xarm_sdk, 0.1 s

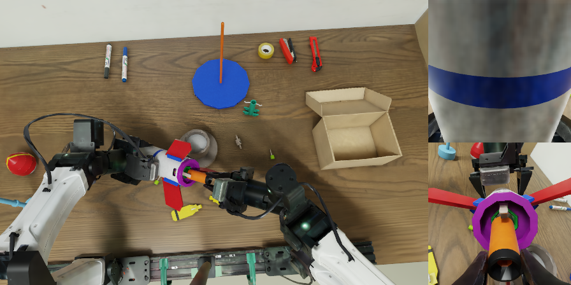R 194 -23 192, 38 87 -32, 88 -24 41, 23. L 288 148 98, 28 -55 -79, -86 21 -46, 69. Camera 54 -25 835, 34 -2 -94, -7 -100 0
right.set_servo_cartesian([193.9, -22.8, 191.7, 127.4, -58.5, 123.2])
right.set_gripper_position(201)
left.set_servo_cartesian([288.4, 148.4, 98.1, -149.8, -24.7, -117.2])
left.set_gripper_position(601)

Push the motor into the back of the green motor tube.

right.set_servo_cartesian([195.7, -17.0, 195.8, 126.8, -58.9, 123.6])
right.set_gripper_position(0)
left.set_servo_cartesian([288.3, 148.2, 98.2, -149.8, -24.8, -117.2])
left.set_gripper_position(246)
